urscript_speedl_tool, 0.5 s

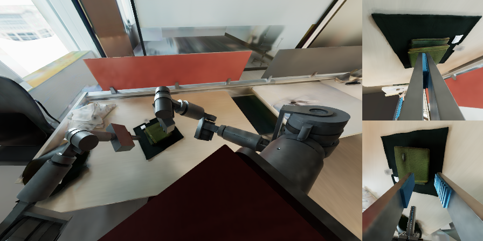R -106 499 364, -14 97 21, 55 25 -80, 33. L -268 556 323, 35 83 44, -60 -17 79, 0. Base. Head -34 50. Camera 694, 0 77 64, 100 0 0

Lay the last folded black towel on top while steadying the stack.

halt
